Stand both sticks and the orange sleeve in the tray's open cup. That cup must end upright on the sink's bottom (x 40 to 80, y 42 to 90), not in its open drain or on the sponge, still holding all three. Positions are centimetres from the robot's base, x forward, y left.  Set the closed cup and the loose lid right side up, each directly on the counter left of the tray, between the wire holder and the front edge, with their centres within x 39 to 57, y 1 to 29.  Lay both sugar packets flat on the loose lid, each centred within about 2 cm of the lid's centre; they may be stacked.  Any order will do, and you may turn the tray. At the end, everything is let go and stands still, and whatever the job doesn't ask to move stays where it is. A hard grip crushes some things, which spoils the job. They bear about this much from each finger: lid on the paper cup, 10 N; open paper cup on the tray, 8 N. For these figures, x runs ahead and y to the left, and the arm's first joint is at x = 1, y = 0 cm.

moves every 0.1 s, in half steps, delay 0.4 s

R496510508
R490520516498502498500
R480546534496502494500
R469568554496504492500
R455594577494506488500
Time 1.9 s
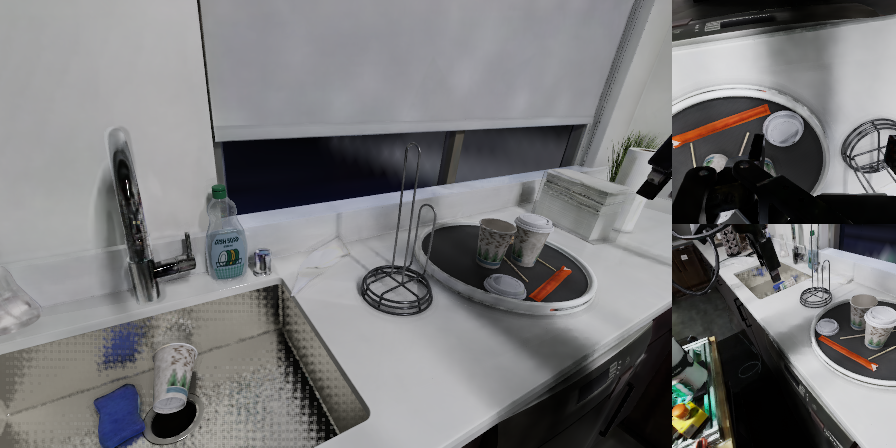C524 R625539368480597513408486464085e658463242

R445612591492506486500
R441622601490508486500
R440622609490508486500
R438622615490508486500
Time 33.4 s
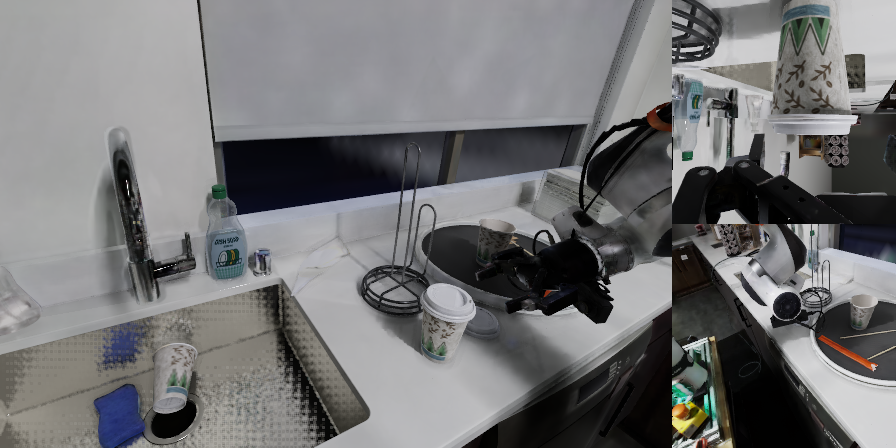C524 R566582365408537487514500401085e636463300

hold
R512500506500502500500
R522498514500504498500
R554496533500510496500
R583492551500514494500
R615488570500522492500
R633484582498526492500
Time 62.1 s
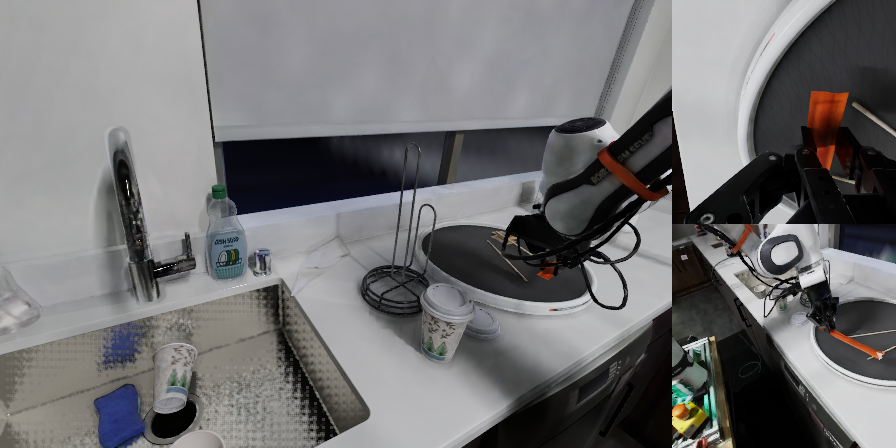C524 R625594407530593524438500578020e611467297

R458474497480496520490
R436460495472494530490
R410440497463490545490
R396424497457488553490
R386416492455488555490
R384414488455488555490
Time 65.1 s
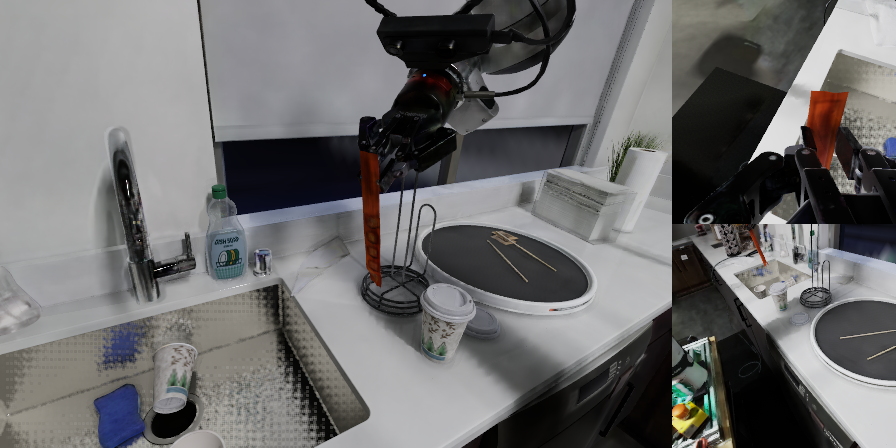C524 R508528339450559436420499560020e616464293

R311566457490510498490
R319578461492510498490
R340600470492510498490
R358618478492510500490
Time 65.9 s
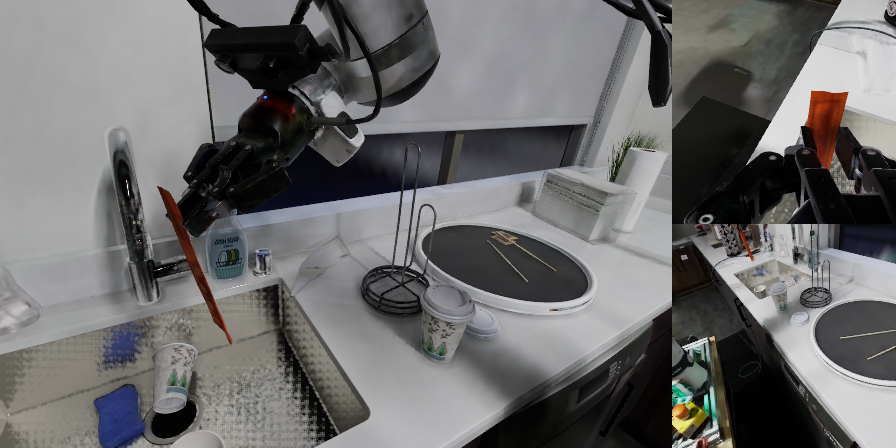C524 R462535317449553432420500560020e592478295

R462644517498510502490
R472640518498510502490
R478630518498510502490
R484622518496510502490
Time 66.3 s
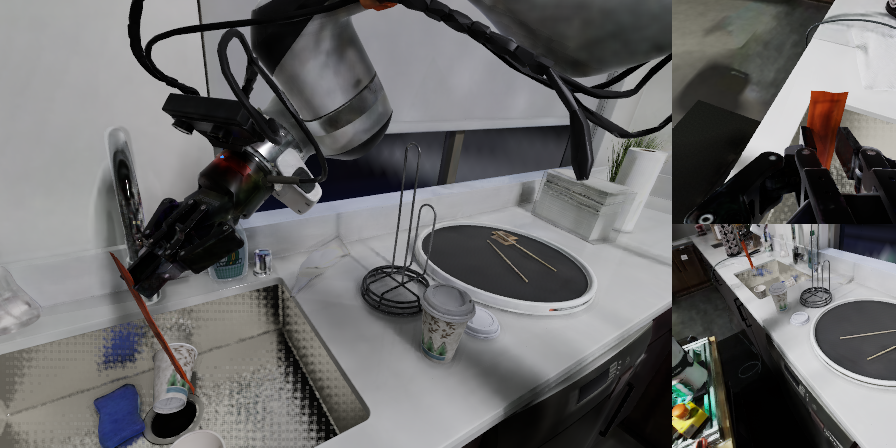C524 R452551313449552431421502561020e584488297

R486604518496510502490
R486588518496510502490
R486568516496510502490
R484552514498510502490
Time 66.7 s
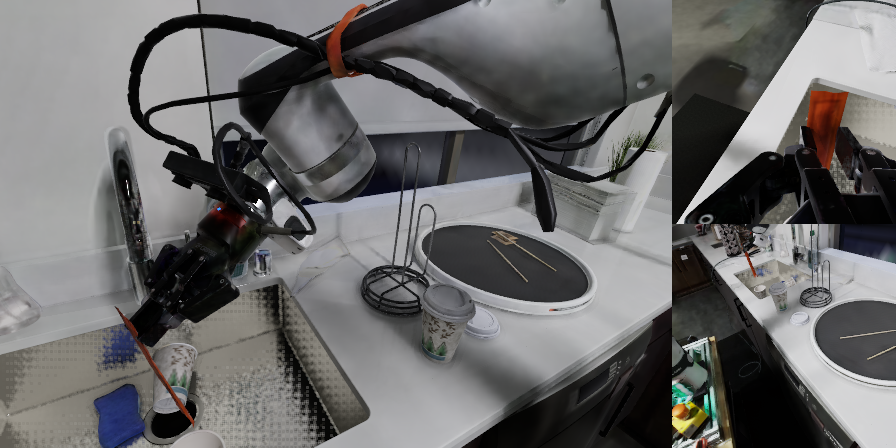C524 R450566313449553432420502561020e580493298

R484544514498510502490
R484542514498510502490
R486542514498510500490
R486544514498510500490
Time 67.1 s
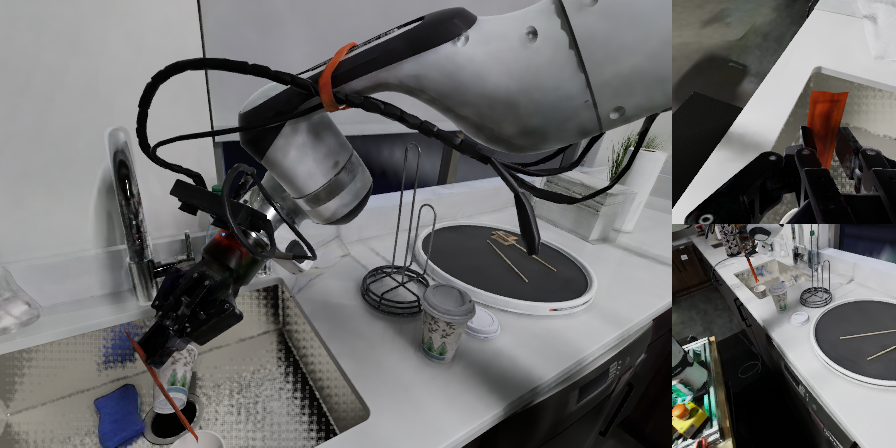C524 R450573314449552431420503560020e578496299

R490540512498508500490
R492530508
R496516504
hold
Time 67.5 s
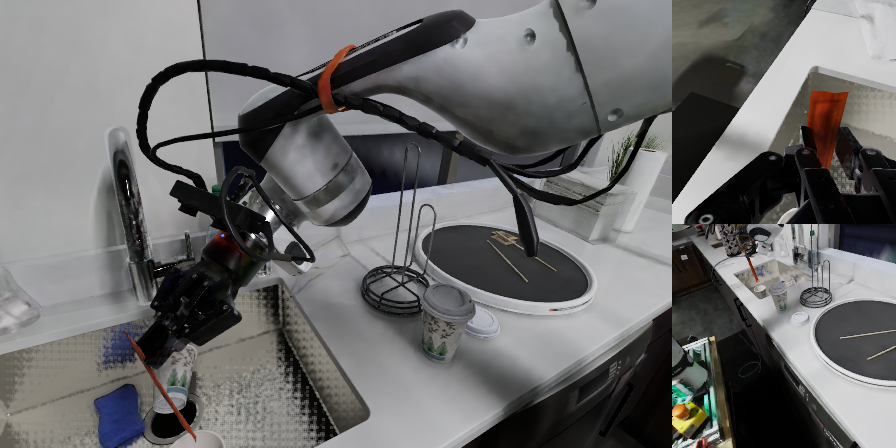C524 R449574314448552432421502562020e578497299

R498492500
R498490500
R500494500
hold
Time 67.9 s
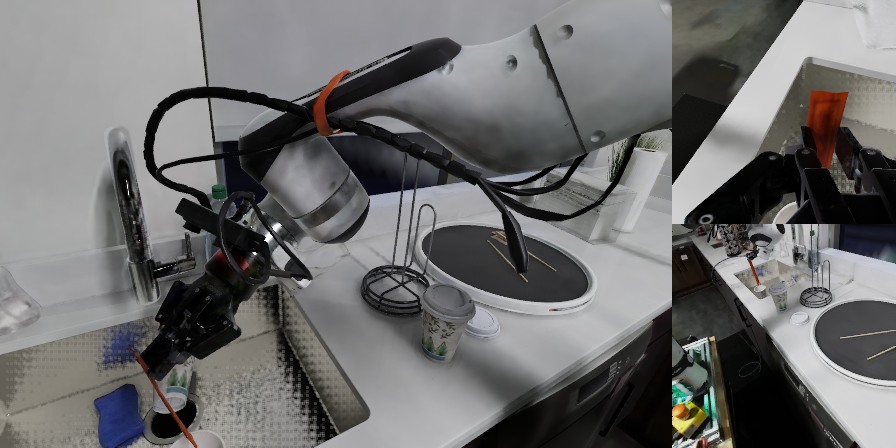C524 R448580316446551433423503564020e577499300

R504500498
R504500498
R504500498
R504500498
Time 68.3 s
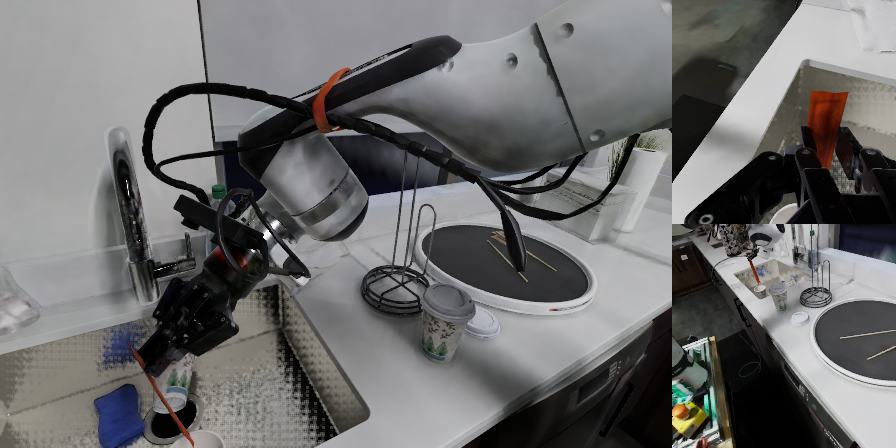C524 R448578316446551433423502564020e577499300

R504500498
R504500498
R504500498
R504500498
R504500498
R504500498
R504500498
R502506498
R500510498
R496524496
R490538494
R486560494
R482576496
R478588500
R474592502
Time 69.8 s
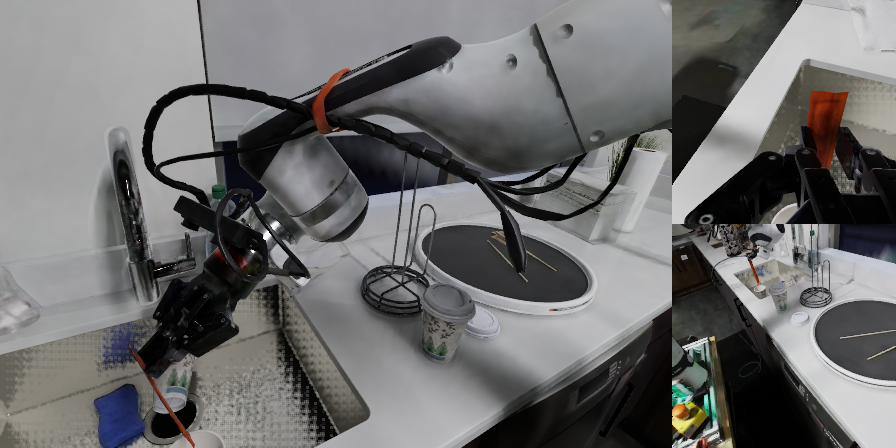C524 R448579315446551433423503564020e576500300

R472588506502500506490
R472584508502500508490
R472574510502502508490
R472566512502502510490
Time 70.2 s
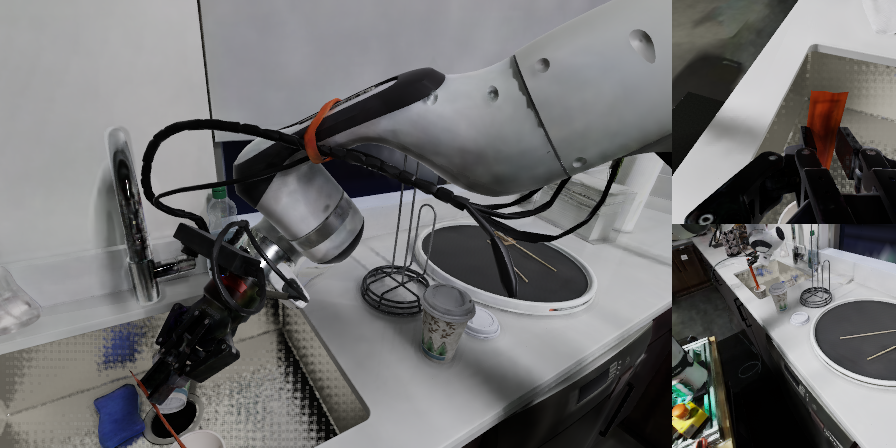C524 R448589313448552432423506564020e575504301

R474554512500502510490
R476546512500500510490
R476534512500502508490
R476526514502502508490
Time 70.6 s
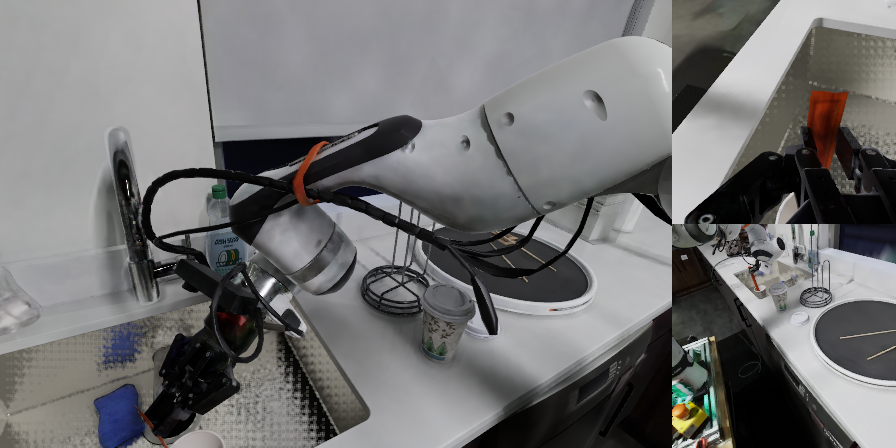C524 R448601312449553432423506563020e572511302

R478516512502502508490
R478510510502502508490
R480504510502500508537
R480504510502500508537
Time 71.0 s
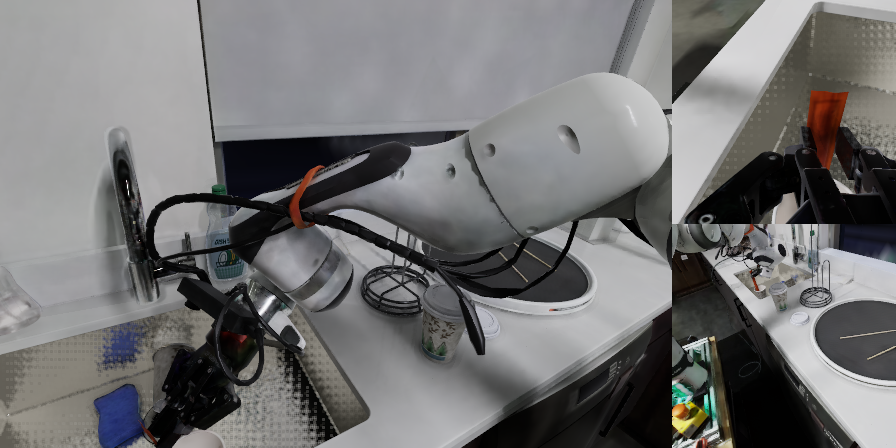C524 R447608313449553432423506563020e571515303

R482506510502500508535
R482508510500502508527
R490500514500502508518
R500490518500502506510
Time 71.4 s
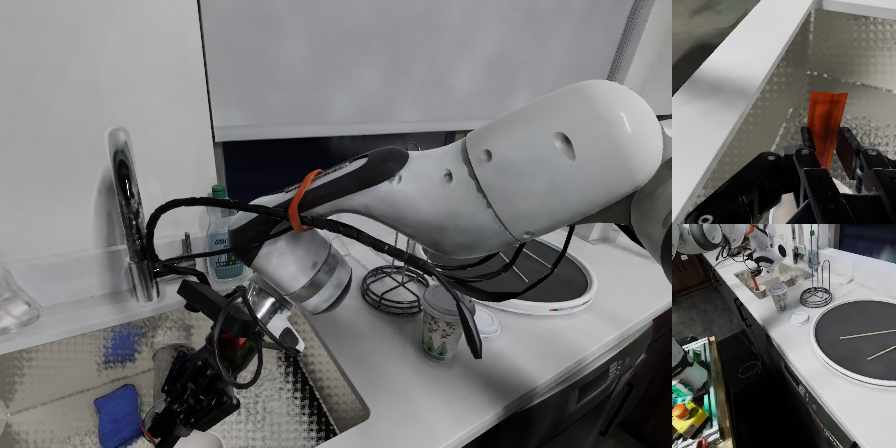C524 R447608313448553432423506563026e570516303

R512468528
R522448534
R535432538502498500500
R547422539504496496500
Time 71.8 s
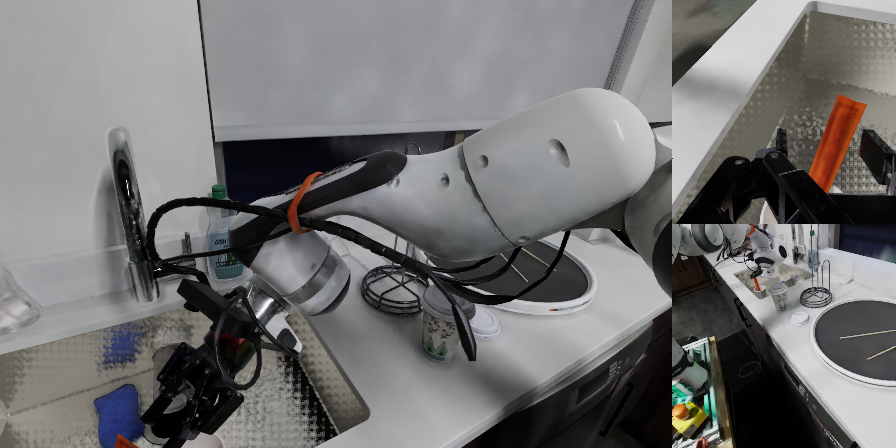C524 R446609314447551433423503564056e570518304

R571418545514496486500
R591418553524496474500
R609416558532496466500
R617412558537498459500
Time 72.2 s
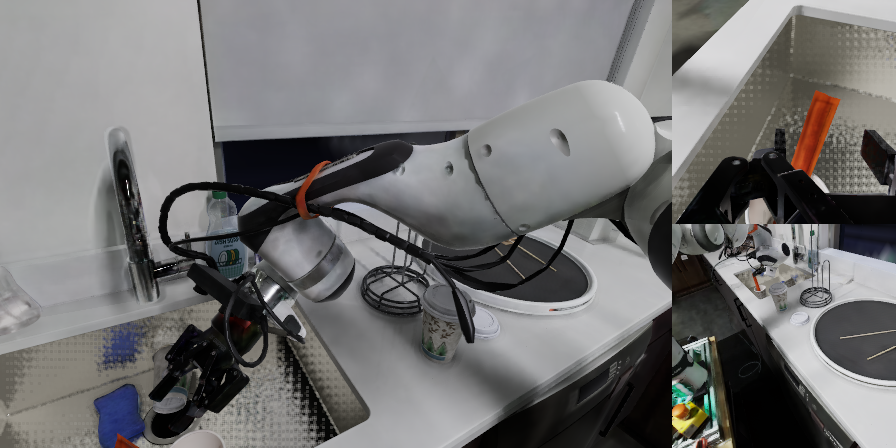C524 R446604321444551435424501565057e572516305

R623412558539498457500
R625414556539500457500
R613430544533502464500
R600444535526502468500
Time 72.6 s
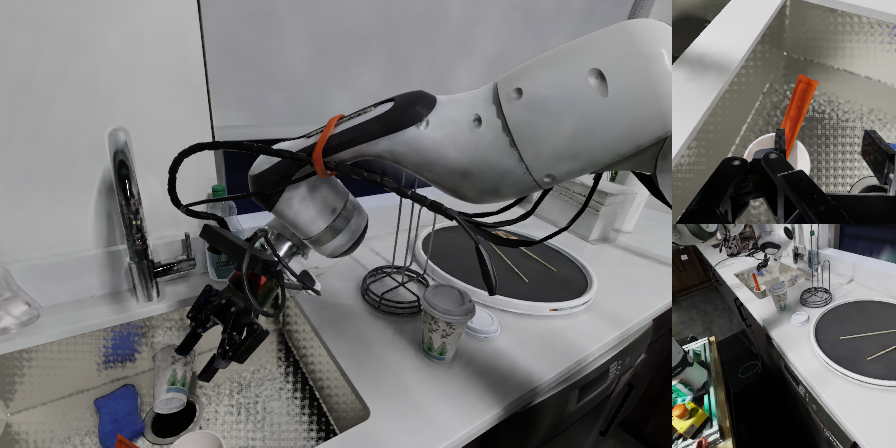C524 R453594332449564442423498564057e575506305

R578466513514502478500
R560484499506502484500
R548494489500502488500
R542498487500502490500
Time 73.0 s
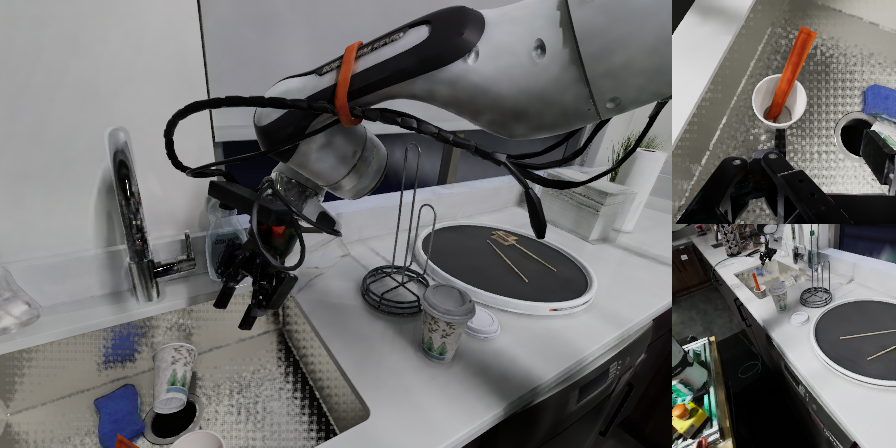C524 R465582343462582457423496563057e580495300

R538494487500502490500
R534492490500502492500
R530490490498502494500
R524492490
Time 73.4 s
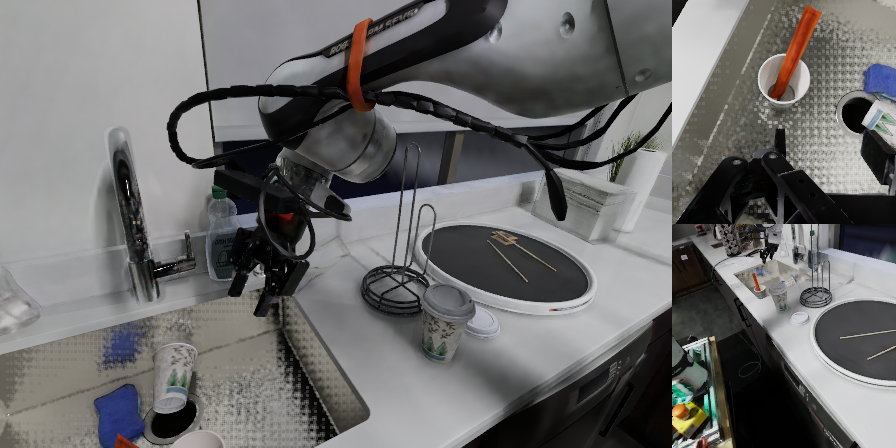C524 R469580346465585462423497563057e581491298

R518498492
R510502496
R502504498
R496504500
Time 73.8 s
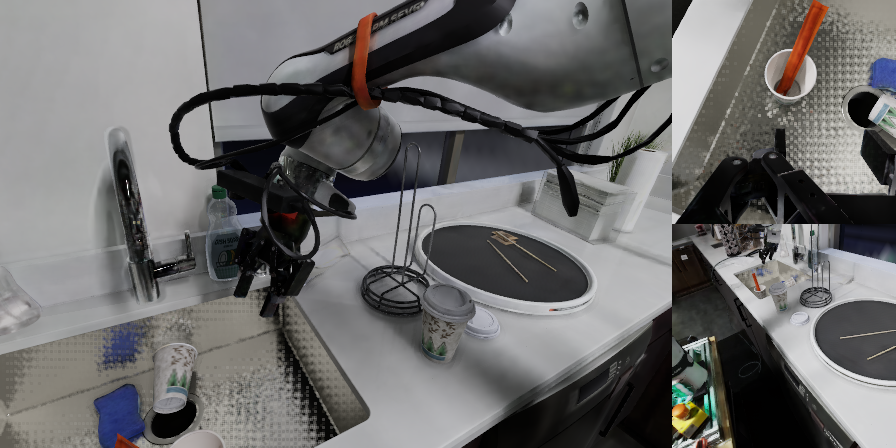C524 R471579345467587462423499564057e582489297

R494502502
R494502502
R494502504
R494502504
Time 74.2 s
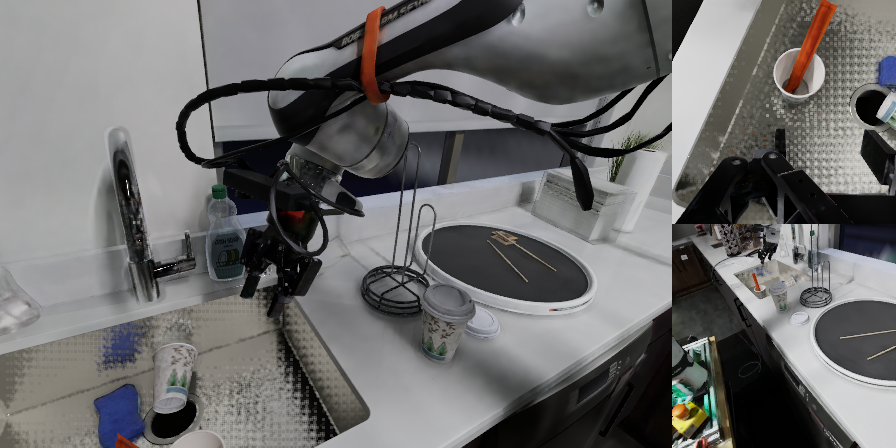C524 R474579344468586461423500564057e584487296

R494502504
R494502504
R494502504
R494502504
R494502504
R494502504
R496502504
R496502502
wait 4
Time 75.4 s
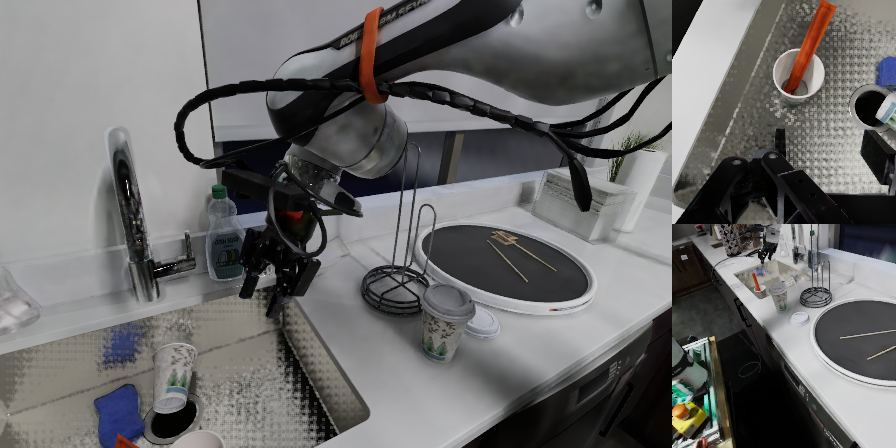C524 R473579344468587461423500564057e583488296

hold
hold
hold
hold
